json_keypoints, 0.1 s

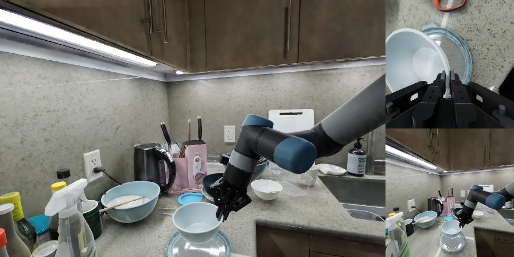R 549 110 106, 21 30 -93, -52 -77 -36, 5. Camera 181 471 441, 80 -58 -15, -59 -81 -4
{"arm": {"points": [523.8, 74.5, 217.4, 556.0, 119.8, 110.3, 542.8, 100.2, 101.0]}}

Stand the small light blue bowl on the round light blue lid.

{"arm": {"points": [516.4, 79.8, 217.5, 548.7, 124.1, 110.3, 538.5, 108.6, 102.7]}}
